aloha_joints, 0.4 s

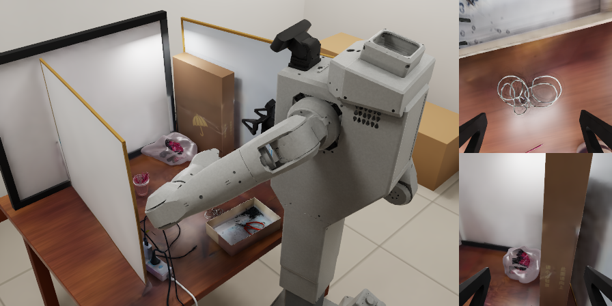R joints 33 -5 -3 134 -5 -8 0, 440 -245 316, 100 1 5, 1 -100 2, 89. L joints 51 38 -89 -104 -53 -47 68, 420 44 59, 0 0 -100, 49 87 0, 89. Camera -518 1233 1337, 48 -67 -56, -81 -58 0
[0.891, 0.665, -1.560, -1.814, -0.922, -0.816, 1.186, 0.99, 0.581, -0.092, -0.056, 2.334, -0.096, -0.133, -0.008, 0.99]

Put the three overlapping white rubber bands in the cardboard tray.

[0.906, 0.662, -1.598, -1.808, -0.953, -0.806, 1.152, 1.00, 0.581, -0.092, -0.056, 2.334, -0.096, -0.133, -0.008, 0.99]
